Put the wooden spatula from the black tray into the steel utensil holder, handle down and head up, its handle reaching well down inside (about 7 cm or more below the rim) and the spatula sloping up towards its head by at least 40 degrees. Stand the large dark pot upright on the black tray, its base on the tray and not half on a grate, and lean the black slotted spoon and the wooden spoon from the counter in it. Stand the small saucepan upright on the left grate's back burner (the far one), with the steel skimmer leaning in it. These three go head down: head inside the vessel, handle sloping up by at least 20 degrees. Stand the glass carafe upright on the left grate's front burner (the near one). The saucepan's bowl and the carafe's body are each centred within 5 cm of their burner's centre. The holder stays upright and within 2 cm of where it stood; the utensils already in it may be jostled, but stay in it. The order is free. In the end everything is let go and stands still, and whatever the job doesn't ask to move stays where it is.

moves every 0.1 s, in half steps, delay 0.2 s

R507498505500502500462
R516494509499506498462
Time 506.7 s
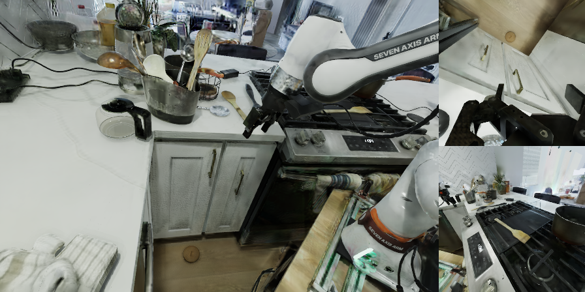C539 R542597385481598505424488437084e647489321

R539486522499514498465
R559478534496522497475
R582470543495528496485
R594462545496532493495
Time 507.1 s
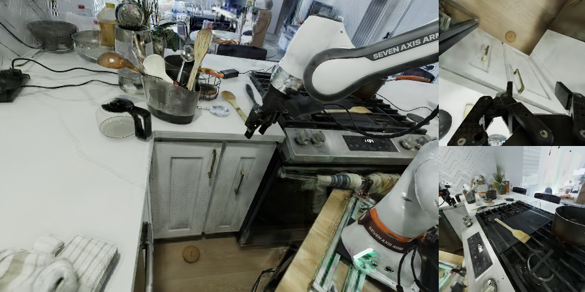C539 R545597389481598505420487441049e648489320

R595460542496532493500
R597460541498532492500
R599460541498534492500
R601462541498534492500
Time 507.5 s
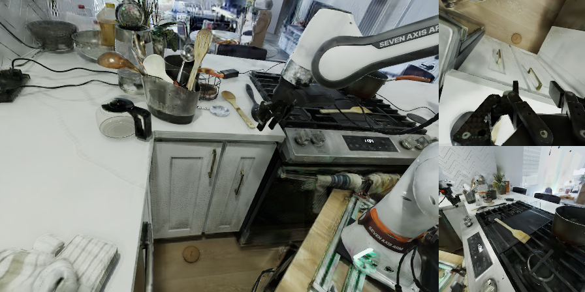C539 R557593396484599504412488454046e651490316

R577470529499526494500
R577470529499526494500
R579468530498528492500
R590466538498530492500
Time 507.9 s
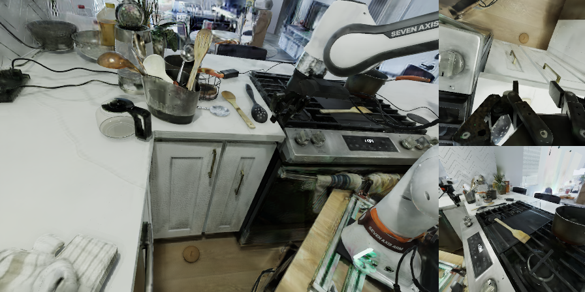C539 R567589401487599505406489467046e654491313

R572468530499524494500
R572464534497524495500
R575462535496528493500
R586458543495532491500
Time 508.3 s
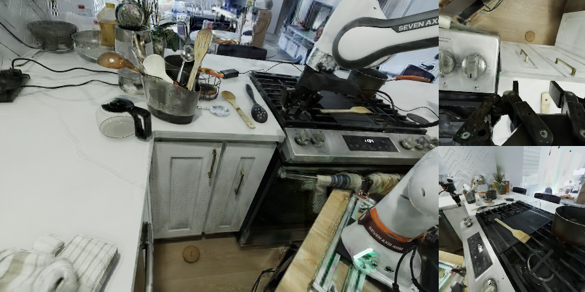C539 R576587406489599505403490477046e655491310

R568464534496524493500
R571464535496524493500
R573464536496526493500
R586460543495532491500
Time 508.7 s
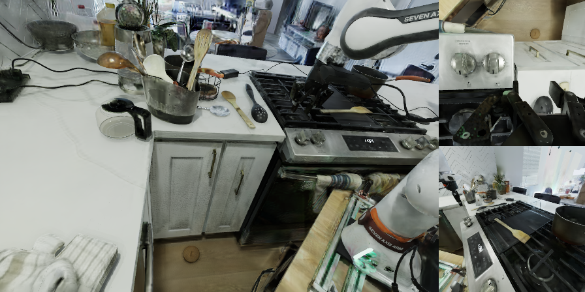C539 R586583412491600504401491491046e655492309

R567466532498524492500
R571464535495526491500
R573464536495528491500
R584462544494532489500
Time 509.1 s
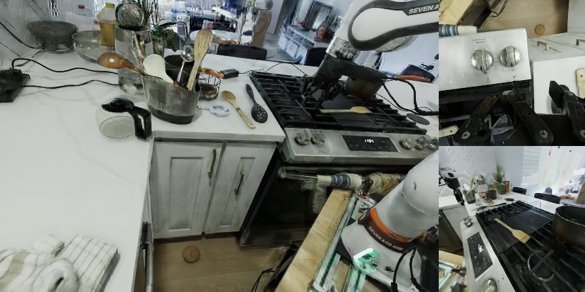C539 R595580416493600504400493501046e654492308

R567468537495524491500
R569472540494526492500
R573476543494528492500
R583476549492532493500
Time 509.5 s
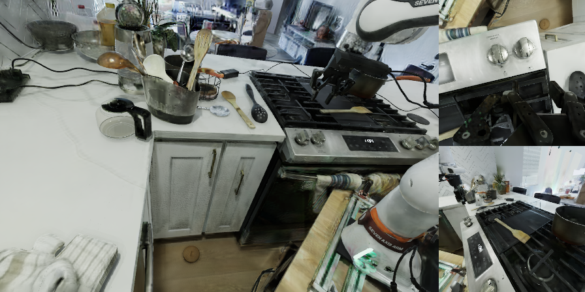C539 R604576421495600503401495514046e653491309

R592480553490534494500
R595484556491536496500
R594488557489536497500
R594494557489536497500
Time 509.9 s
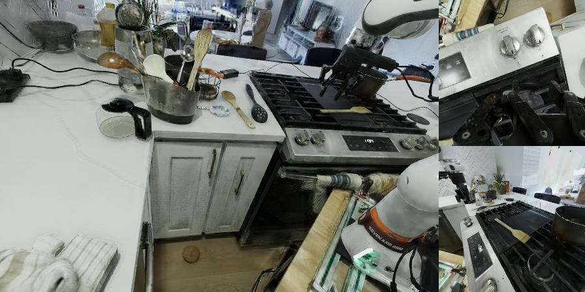C539 R617573429495600501405495531046e651490312

R593500555488536499500
R593504555488536499500
R566502540490526498500
R565502540489526501500
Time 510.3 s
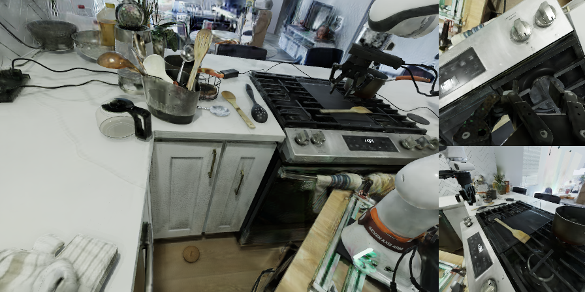C539 R631575436494600499411496546046e649489318

R565500540490528503500
R574502546489532506500
R558500537489526506500
R560502541489528506500
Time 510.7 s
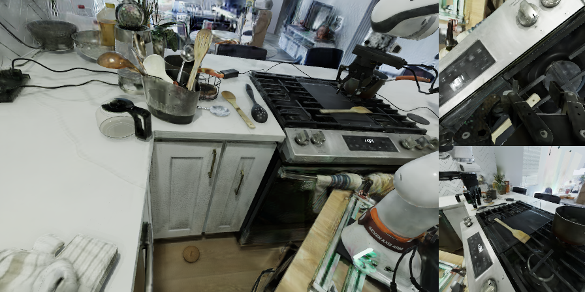C539 R639576441494600497417496555046e648488324

R562502544489530506500
R572504550489534508500
R555500539490526507500
R560502541490526507500
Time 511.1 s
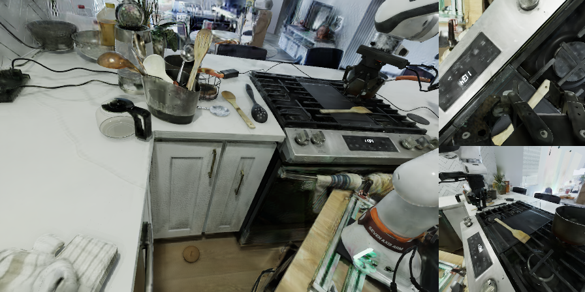C539 R650578447490599495426496567046e647488332

R562502544489528506500
R572504550489532508500
R556502541489526506500
R560504545489526506500
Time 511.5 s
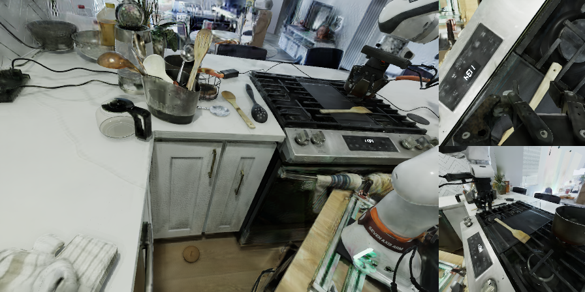C539 R660579452487599494436496576046e646489340

R564504548490528507500
R574504554490532507500
R558502542492526506500
R562502544490526507500
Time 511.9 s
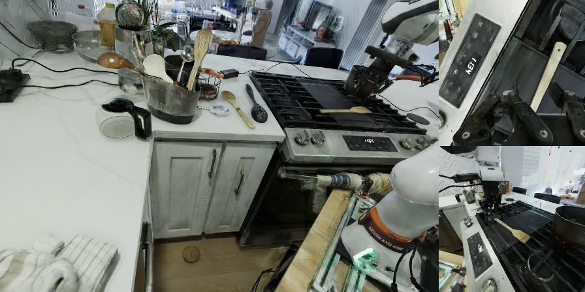C539 R669581458483598494446496584046e646491349

R558502546490528507500
R561502547490528507500
R554502542491524505500
R547502538491520505500
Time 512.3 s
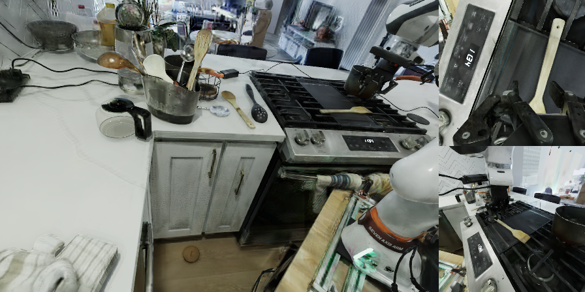C539 R678582463480598494457497590046e646493357

R538500534491518505500
R532496531494516506500
R527494526494516506500
R523494522496514505500
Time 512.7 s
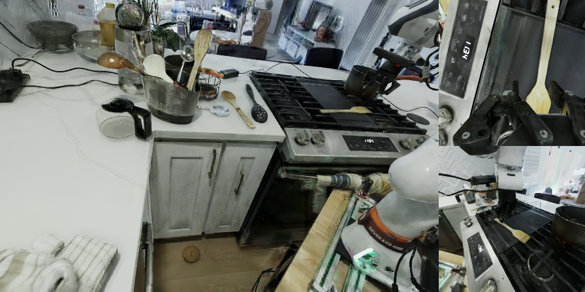C539 R684584467478597493464499593046e647496364

R518492517496512505500
R517492516496510505500
R516494514496510505500
R517494516496510505500
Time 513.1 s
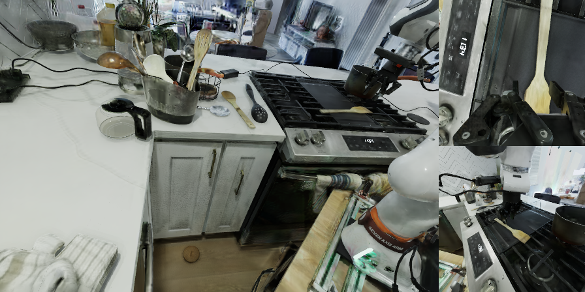C539 R687584469477597493468499595046e648498368

R514494513496508505500
R508494511496506505500
R505492509497506504500
R501492506497504504500
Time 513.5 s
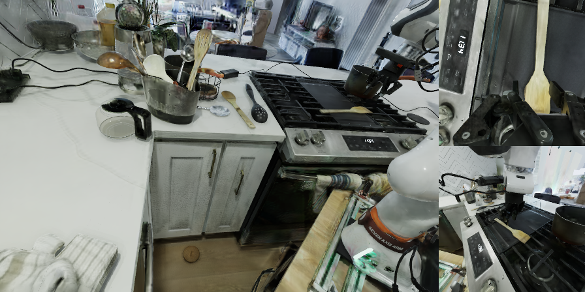C539 R689585470477597493470499595046e648499370

R500490504497504504500
R500490504497504504500
R500492504
R502496504
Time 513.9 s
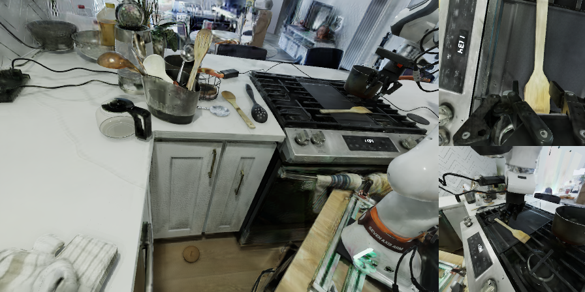C539 R689584471476597493471500596046e648500371

hold
hold
hold
hold
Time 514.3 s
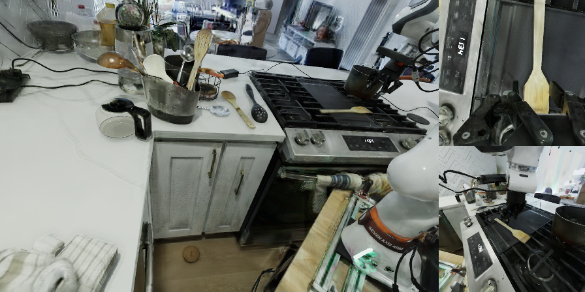C539 R689584471475597492471500596046e649500372

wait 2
R495502498
R491508500
R488512499
R485516501
R480520501
R479524502
R479524502
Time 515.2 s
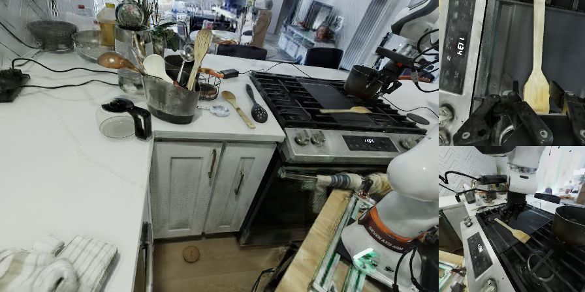C539 R689584471475596492472501596046e648501372

R479526502
R481524503
R482524505
R482526505
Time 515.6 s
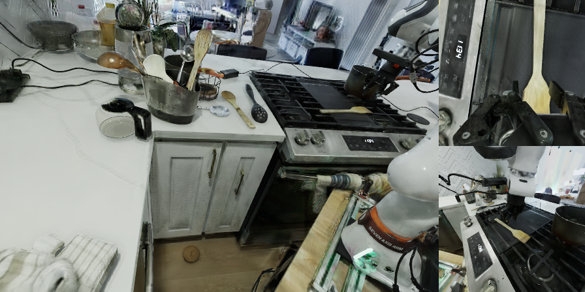C539 R686587471474596490471502596046e648501373

R482526505
R480528506
R480528506
R482526505
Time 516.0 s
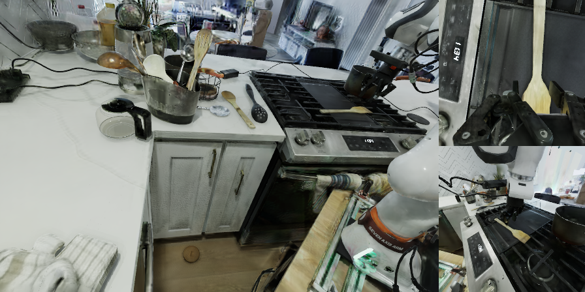C539 R685589471474596490471502596046e647501373

R482524505
R482524505
R480526506
R480526506
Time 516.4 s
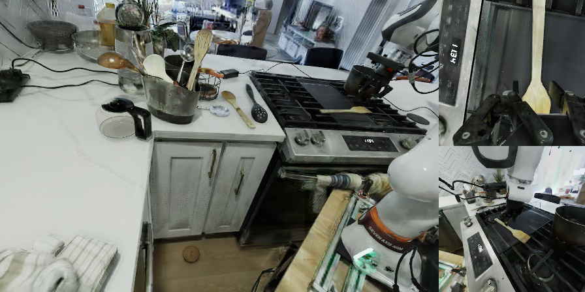C539 R683591472474596490471502596046e647501373

R480528506
R482526505
R482526505
R482526505
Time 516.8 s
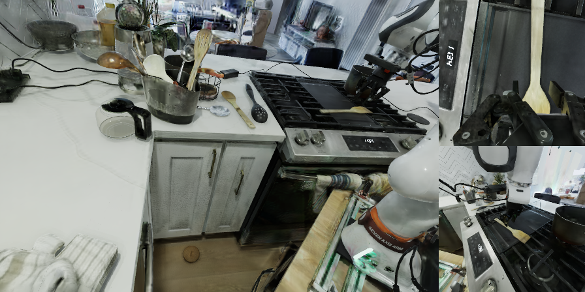C539 R681594472474596490471502596046e646501373

R482526505
R482526505
R480526506
R482526505
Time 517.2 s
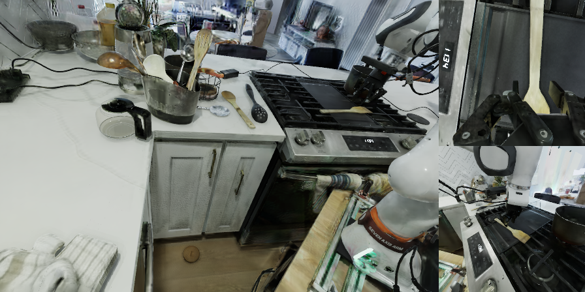C539 R680596473474596490471502596046e646501374

R482526505
R481526503
R481526503
R481526503
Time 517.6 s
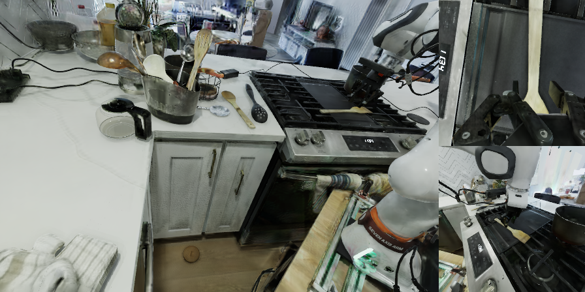C539 R678598473474596490471502596046e645502374

R480526504
R482524505
R484526504
R486528503
